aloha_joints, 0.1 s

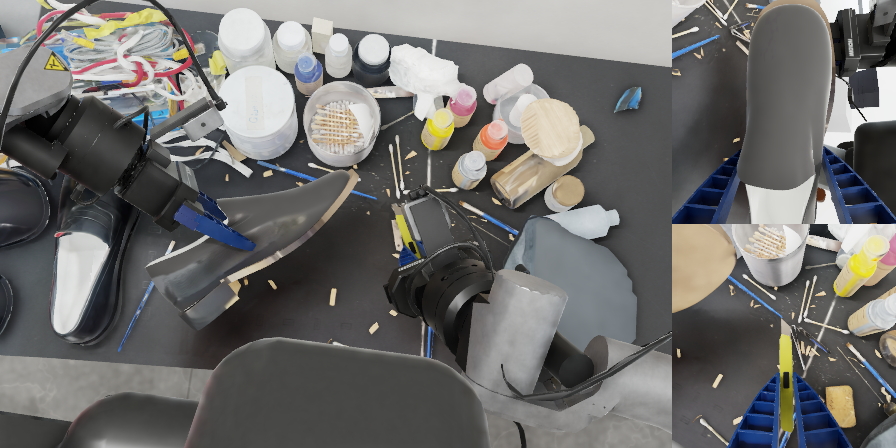R joints -30 -57 56 -143 156 -77 143, 279 -100 88, 42 27 -87, 48 -87 -4, 12. L joints -66 68 -95 -84 -17 -64 -37, 267 112 136, -34 -82 -45, -42 -30 86, 70. Camera 126 -21 1099, 17 2 -98, 12 -99 0
[-1.160, 1.191, -1.653, -1.467, -0.288, -1.116, -0.653, 0.68, -0.515, -0.997, 0.981, -2.495, 2.718, -1.345, 2.500, 0.12]

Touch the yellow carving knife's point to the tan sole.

[-1.148, 1.157, -1.661, -1.514, -0.295, -1.051, -0.664, 0.28, -0.442, -0.991, 0.914, -2.484, 2.695, -1.404, 2.514, 0.00]
